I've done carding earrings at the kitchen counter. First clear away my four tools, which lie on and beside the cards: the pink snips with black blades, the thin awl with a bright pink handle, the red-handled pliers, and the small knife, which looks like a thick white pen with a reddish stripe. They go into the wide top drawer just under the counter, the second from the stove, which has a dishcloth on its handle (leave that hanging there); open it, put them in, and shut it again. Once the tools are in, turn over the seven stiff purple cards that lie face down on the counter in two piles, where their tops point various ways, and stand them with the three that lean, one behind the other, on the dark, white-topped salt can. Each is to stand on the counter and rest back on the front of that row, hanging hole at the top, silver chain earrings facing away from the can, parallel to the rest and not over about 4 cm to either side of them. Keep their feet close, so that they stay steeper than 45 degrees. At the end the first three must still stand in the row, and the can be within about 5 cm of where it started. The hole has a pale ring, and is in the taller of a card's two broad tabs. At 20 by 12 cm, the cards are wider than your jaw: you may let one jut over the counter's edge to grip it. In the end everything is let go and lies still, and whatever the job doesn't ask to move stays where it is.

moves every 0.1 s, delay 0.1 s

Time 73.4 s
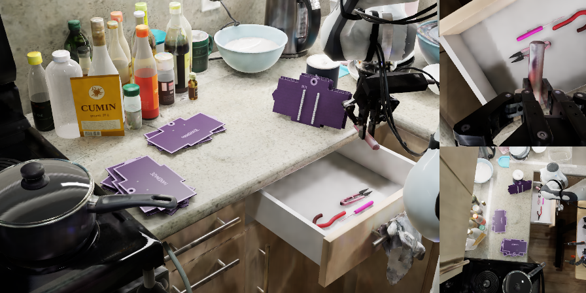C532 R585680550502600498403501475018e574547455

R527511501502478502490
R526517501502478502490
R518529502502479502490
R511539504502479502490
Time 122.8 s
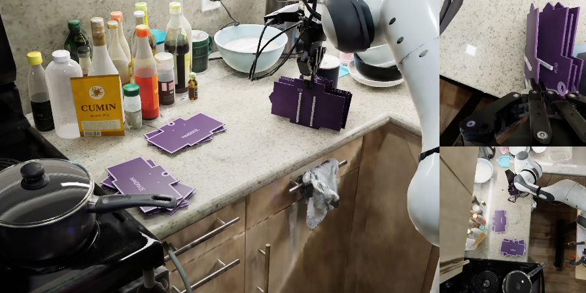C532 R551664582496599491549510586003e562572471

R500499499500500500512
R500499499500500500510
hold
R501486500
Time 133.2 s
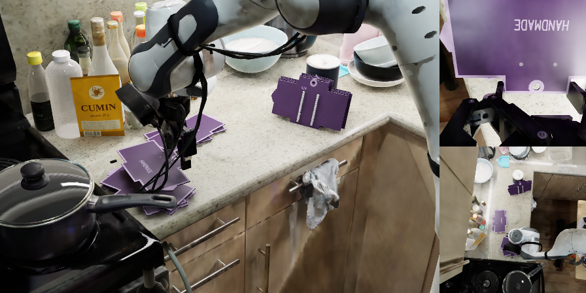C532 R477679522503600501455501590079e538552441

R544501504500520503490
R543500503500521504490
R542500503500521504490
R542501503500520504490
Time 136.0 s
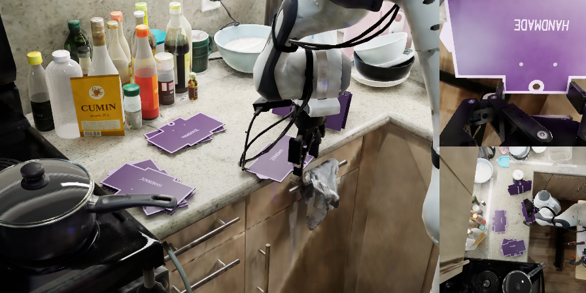C532 R545690533501600500553500585079e553546447

R500503503500499500510
R500502502500499500510
R499502500500499500508
R506492495
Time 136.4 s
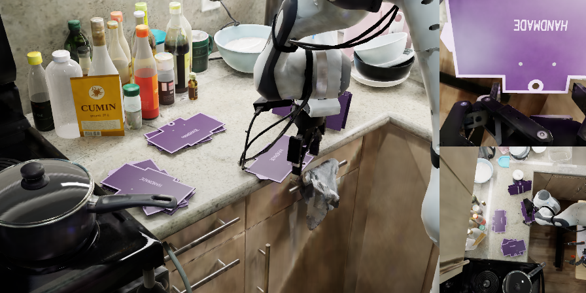C532 R545691534500600500552500585089e553547447

R514482491
R515481490503497505500
R514482489506495511500
R510485486509494516500
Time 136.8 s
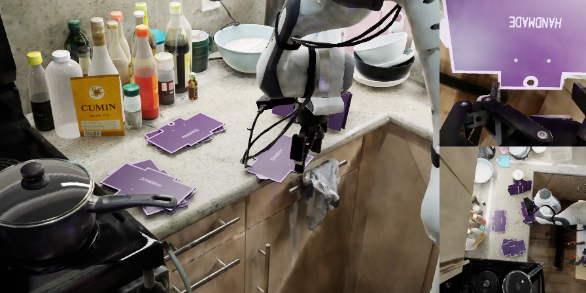C532 R547689535497600503550499586089e556546447

R508487484511494518500
R507488484512494517500
R506487484513493516500
R505487485514494515489
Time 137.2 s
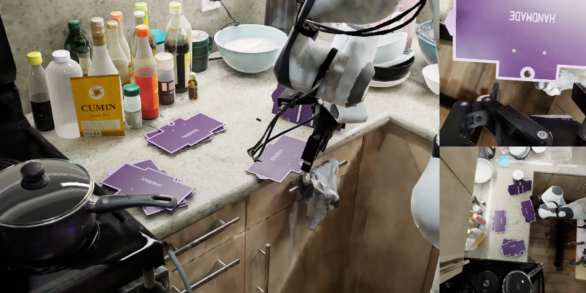C532 R549688534478596515546498589089e565542447

R504488486515494514489
R504489487516494513481
R504489488517494512489
R504490490519494510479
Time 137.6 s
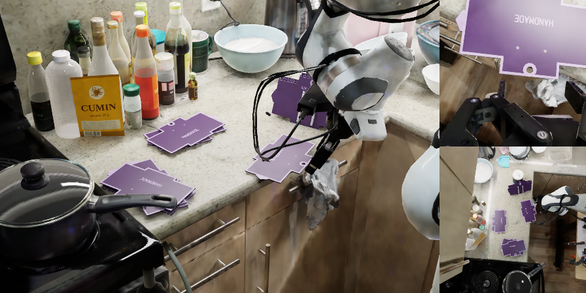C532 R550687533463588529544489589066e572541447

R502491490520494510488
R499491491521493510478
R499491492522493509488
R500491493524493507478
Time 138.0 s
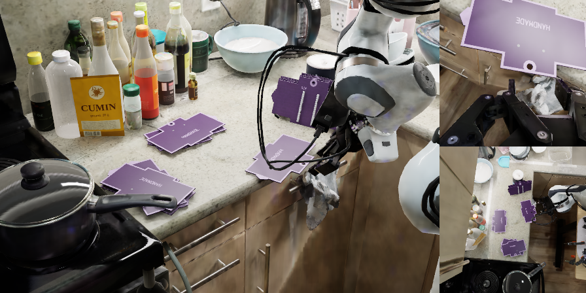C532 R550687532453577544541475588045e576540448

R502491493525493506487
R502492493526492505488
R502494493526492503500
R502496493526492502500
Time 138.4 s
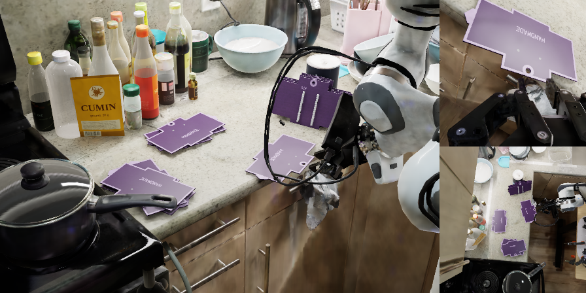C532 R550685533446561558536454581031e579541449

R502499493526492501500
R501501493526491500500
R501502493526491499500
R501503493526490498500
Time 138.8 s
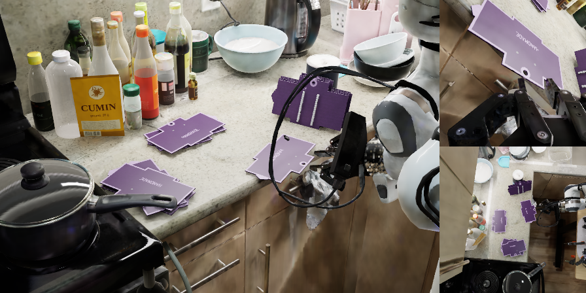C532 R550685533441544568529433569031e582544453

R501503493526490498500
R500503493525489498500
R499503492524488497500
R498503492524486497500
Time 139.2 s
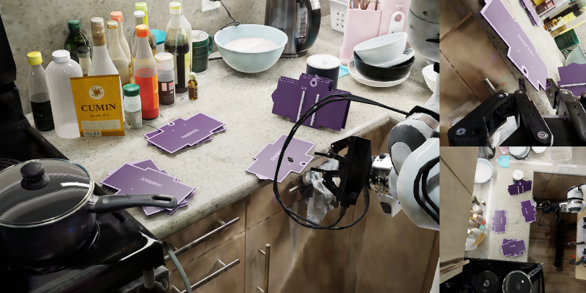C532 R550686533436527572521416550031e585551460

R497503494524485496500
R497504494523484496500
R497505494523484496500
R496505493523483496500
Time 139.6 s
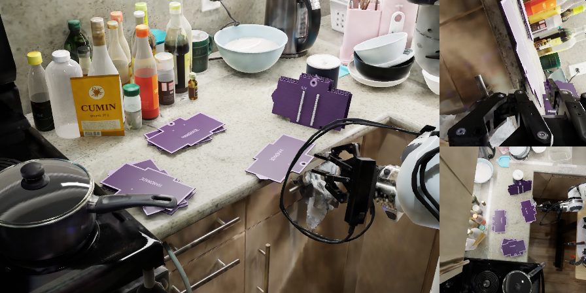C532 R550686533429514569510405530031e588559466

R496506493523482496500
R496506492522482496500
R497506492521481496500
R497504491515485497500
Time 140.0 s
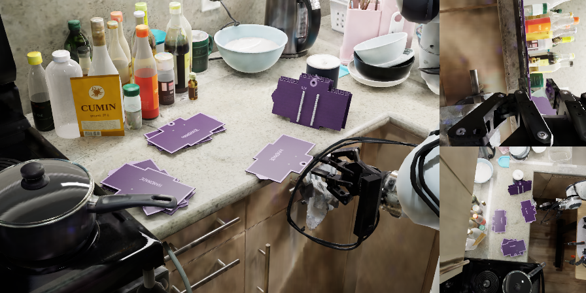C532 R550687533420503560501400507031e590567471

R498503491508490499500
R497501490503493501500
R497499489501494501500
R497498489500495501500
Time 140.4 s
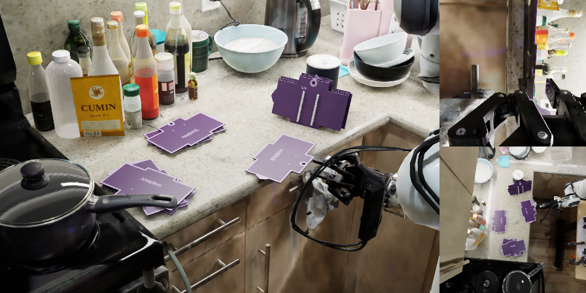C532 R550688534417501556499400500031e591571473

R498497489499495501500
R499498490499496501500
R499499493499497501500
R498500496
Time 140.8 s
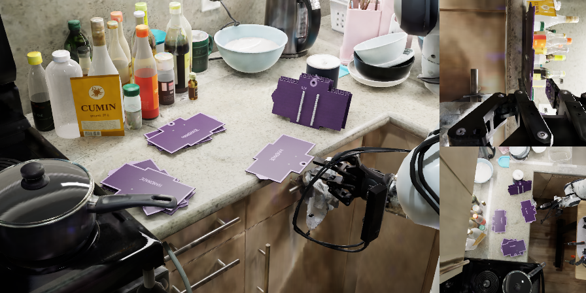C532 R550687531415500553500400499031e591571474

R497500498
R497500499
hold
hold
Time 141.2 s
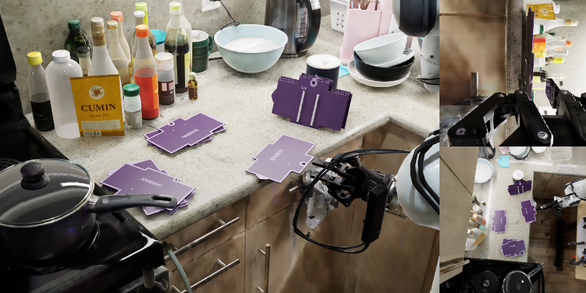C532 R549688531414500552500400499031e591571474

R502499501
R502499501
R502499501
hold
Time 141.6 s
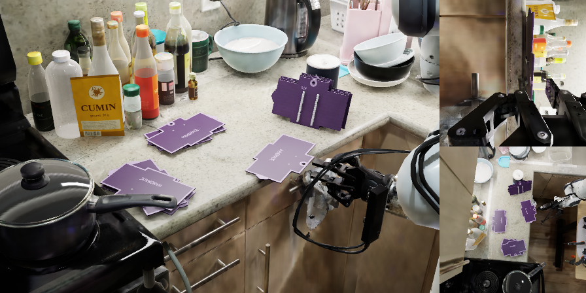C532 R549688531415500552500400500031e590571474

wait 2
R488499507
R477499513500502500500
R477499514
R477501514
R481503513
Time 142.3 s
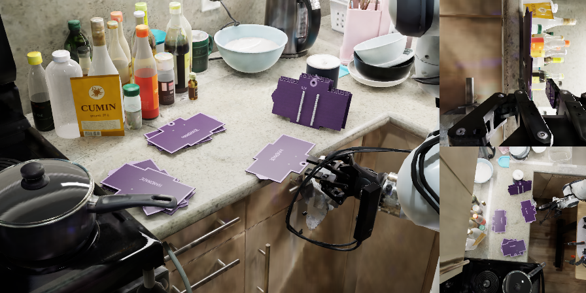C532 R544687533415498552502400499031e589572474

R489504511
R494504509
R497504507
R498504506
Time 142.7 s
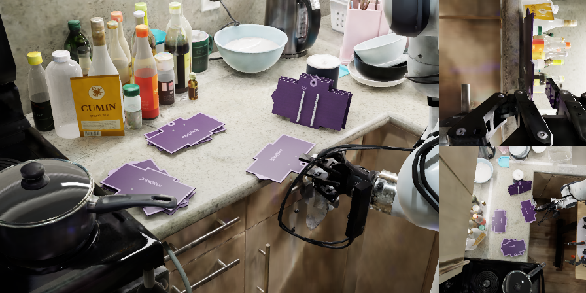C532 R541687534415498552502400499031e587572474

R498504506
R498503505
R498501504500501499470
R498499502500500500470
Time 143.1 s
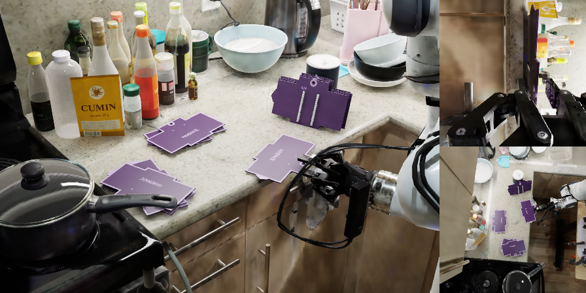C532 R541688535415500553500400500027e587572474

R500499501500500500473
R501499500500500500484
R501499500500500500493
hold
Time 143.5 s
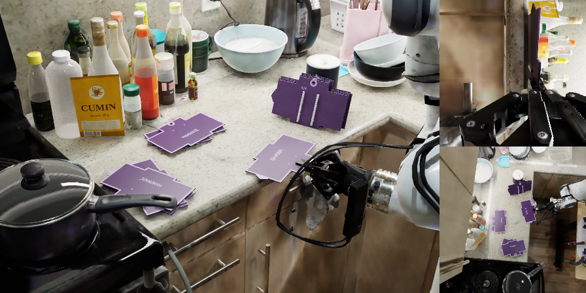C532 R540688536415500553500400500003e587571474

R501478500
R501457499
R501459498
R501469495
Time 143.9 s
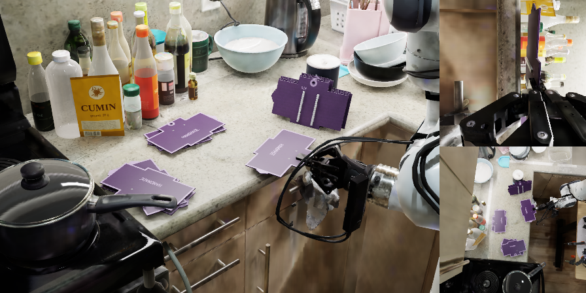C532 R541681538415499553501400499003e587568472

R500483491
R500493490
R500499490
R499500491
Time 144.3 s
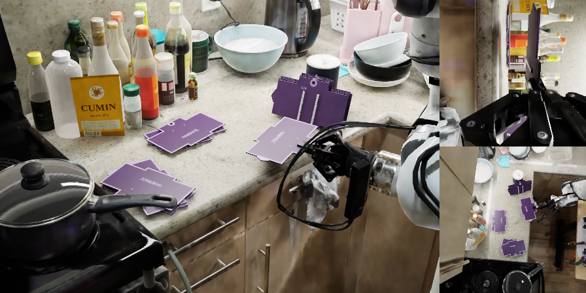C532 R541677538416500554500400500003e587562469

R500499493
R500498495
R500497498
R500497499
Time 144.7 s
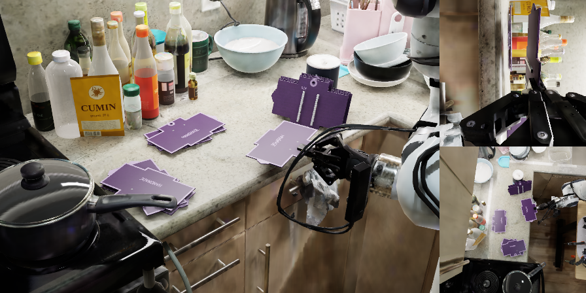C532 R541678536415500553500400501003e587562469

R500497500
hold
hold
hold
